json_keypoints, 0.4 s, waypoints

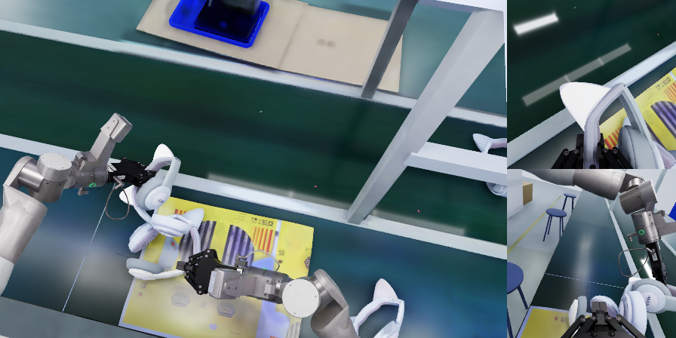R 230 207 260, 3 97 -23, 97 3 22, 0. L 453 377 164, 49 -48 -73, -53 -83 18, 14. Camera 105 25 1091, 41 10 -91, 23 -97 0
{"right": {"points": [226.9, 90.4, 288.1, 220.6, 206.7, 257.8, 240.1, 207.2, 262.3]}, "left": {"points": [394.4, 434.0, 252.1, 443.6, 362.8, 167.3, 461.8, 391.2, 161.0]}}

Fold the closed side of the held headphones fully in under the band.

{"right": {"points": [228.6, 90.4, 287.3, 220.8, 206.9, 257.7, 240.3, 207.6, 262.2]}, "left": {"points": [462.8, 539.5, 260.7, 560.8, 515.8, 195.0, 562.4, 535.7, 193.3]}}
